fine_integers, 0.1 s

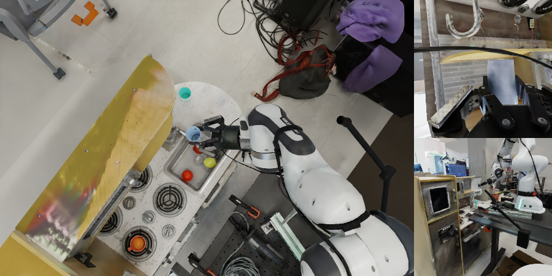R 604 -185 383, 77 49 -41, -49 87 11, 45. Camera 454 -63 1562, 10 -12 -99, -79 -62 0
60395,-18532,38252,-4448,19719,4377,4478

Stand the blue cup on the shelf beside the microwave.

61211,-18045,38693,-4919,18589,4119,450
